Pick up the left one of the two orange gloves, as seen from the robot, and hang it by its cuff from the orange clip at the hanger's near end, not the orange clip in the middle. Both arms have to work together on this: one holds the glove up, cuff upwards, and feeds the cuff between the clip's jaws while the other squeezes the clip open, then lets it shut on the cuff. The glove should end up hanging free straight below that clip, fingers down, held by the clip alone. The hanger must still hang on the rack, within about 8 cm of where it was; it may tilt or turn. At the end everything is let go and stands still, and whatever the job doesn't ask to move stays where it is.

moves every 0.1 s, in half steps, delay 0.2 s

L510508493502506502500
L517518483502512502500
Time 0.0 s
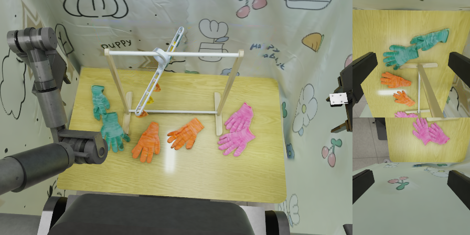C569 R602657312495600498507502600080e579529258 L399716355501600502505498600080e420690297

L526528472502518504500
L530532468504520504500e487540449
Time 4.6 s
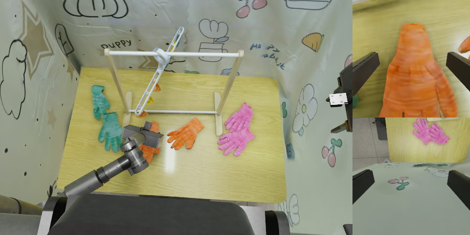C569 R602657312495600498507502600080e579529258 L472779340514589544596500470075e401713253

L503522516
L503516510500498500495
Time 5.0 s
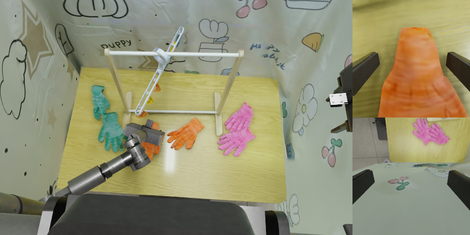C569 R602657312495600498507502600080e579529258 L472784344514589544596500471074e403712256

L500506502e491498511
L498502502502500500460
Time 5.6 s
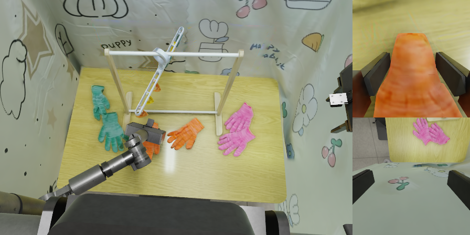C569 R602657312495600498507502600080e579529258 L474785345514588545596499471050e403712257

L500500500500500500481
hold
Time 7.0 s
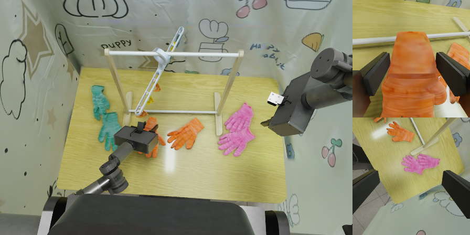C569 R565676321478595521553493585068e576533266 L473762342541558570591475468051e387712230

R400554510507532516495 L491460481525500480490
R400556508507532516500 L489464481525500482490
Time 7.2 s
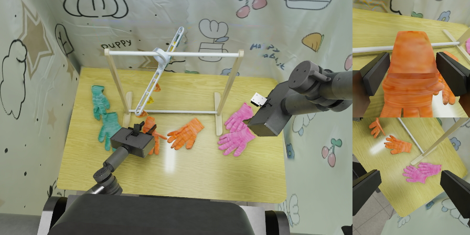C569 R552683324475592531567493574064e575537273 L473755340547544577588470463051e390710217

R398552504509526517495 L491466483527502486490
R398548500511520519500 L489468487527502488490
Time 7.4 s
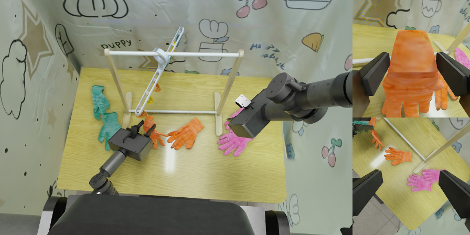C569 R544687325475590536574494567061e576541279 L472751339550534579586469459051e397708209

R400544496511514521500e541624622 L489468491527502488490
R401542490513508523500e521638611 L491468490532504492490
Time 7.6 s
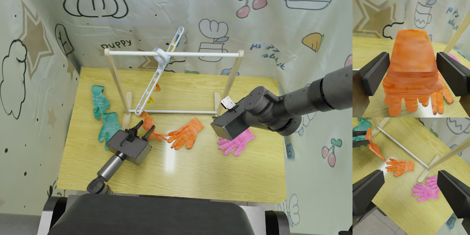C569 R534692328473586544581495559057e579550290 L472746337554522581583470453051e410704201

R405536486518504525495 L493470490534504494490
R407534480519496523495 L493470490534506496490e471516518
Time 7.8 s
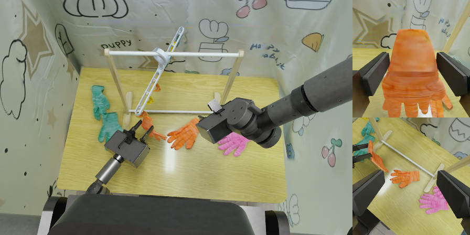C569 R523695329469580551584497555056e581562302 L471742335556511582581473448052e418701200

R408530475521488521500e469644556 L495470490532508496490e447524523
R412526475525486521500e475652546 L499472486532510496490
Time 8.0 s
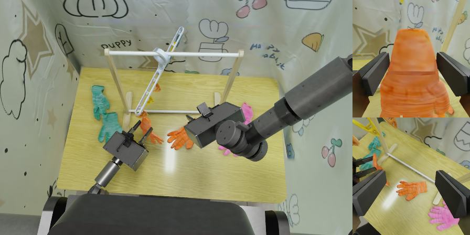C569 R514697329462572558584501554053e579576310 L470739334557498582580479444052e420701201

R416528475523488523500 L497474490530508498490
R414528473525486521500 L496478494526506498490e460518530
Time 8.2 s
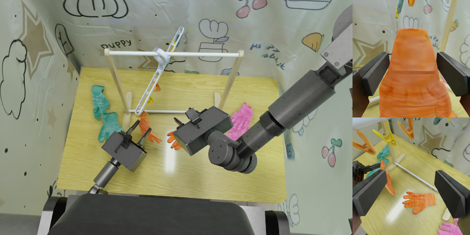C569 R504699328454562564581501558052e575590316 L470735332560487579578485439052e415704204

R420526477523488519495e472634506 L498482496520504499490e456518527
R427524478521488517495e492632502 L502486494516506499490
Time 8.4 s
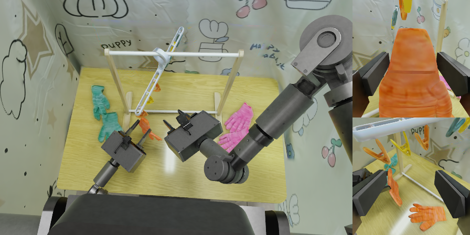C569 R495700327446550568579502562052e571604318 L470732331561478576576491436052e413705207

R447522487515494515500 L500488496512504499490
R455520487513494511500 L498492498510504499490
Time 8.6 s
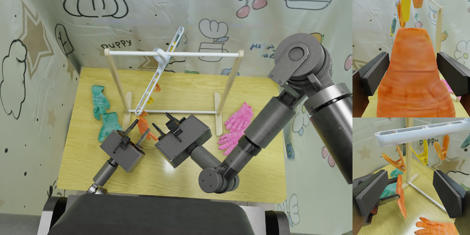C569 R486701325439539569575501566048e568616318 L470730331562472573575496434052e409707209

R463512490511494509500e512574493 L500496498e473506512
R475510491506496506500e526566496 Le472504506
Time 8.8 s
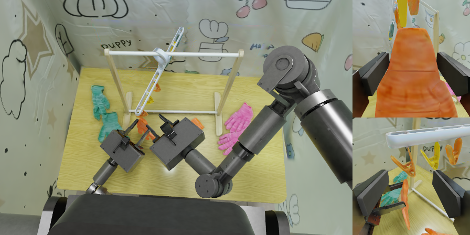C569 R480703325436531570574501568047e567626318 L470729330563468571574498433052e407708211

R494508498
R500504500
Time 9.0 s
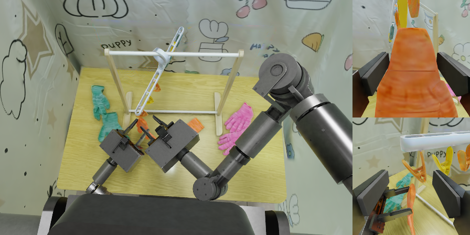C569 R476704323433526569572499570047e568632317 L469729330563467570574499433052e405708213

hold
hold
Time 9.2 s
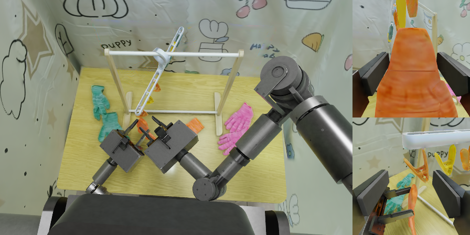C569 R476704323433526569572500570047e569635317 L469729330564467570574499432052e404709213

R496500508502500504500
R491502515506498506500 L500498500
R485504521506496506500e536542498 L502498500
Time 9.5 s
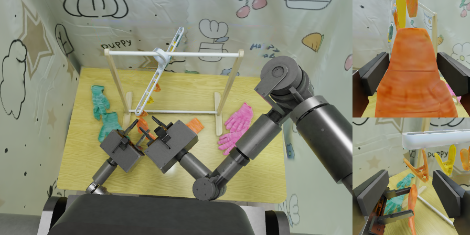C569 R475704324432525569572500570047e569636317 L469729330564467570574499432052e404709213

R480504527506496506500e546550497
R486506535502502506500 L502498502e480502501
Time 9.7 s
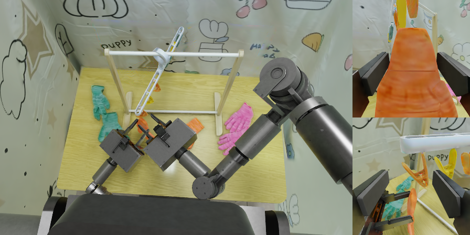C569 R474704325431521569570500571047e571638317 L469729330564467570574499432052e404709213

R480504531502500504500 Le476502501
R479500523e526534492 L504498498
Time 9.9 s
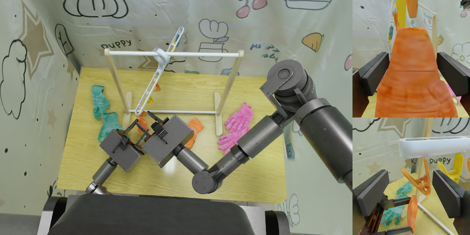C569 R472704329430518569570500572047e575642317 L470728330563467570574499433052e403709213

R483500519e534544492 L504498500
R495506518 L504498500
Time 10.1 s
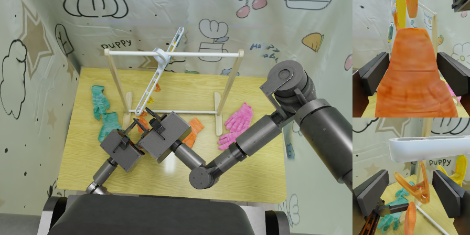C569 R469704332429517568569499572047e576644316 L470728330564467570574499432052e401709213

R495502512 L502496500
R498500508500500500485e524528493 L502496500e482502501
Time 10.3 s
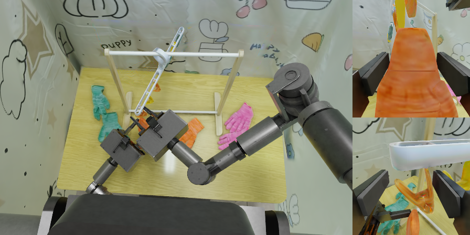C569 R467704333429517568569500572047e579648316 L470728330564467570574499432052e401709213

R504500506500500500485e535536490 L504498500e480502501
R511504509498504502485 L504498498
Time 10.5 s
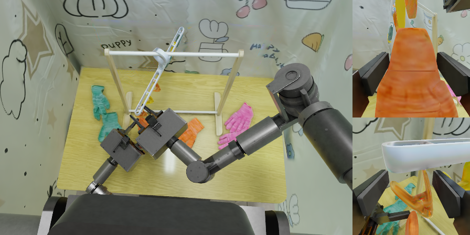C569 R467704334429516568569499572042e580649315 L470728331563467570574499433052e401709213

R506502506500502502488 L502498500
R504502502500500500485 L502498500
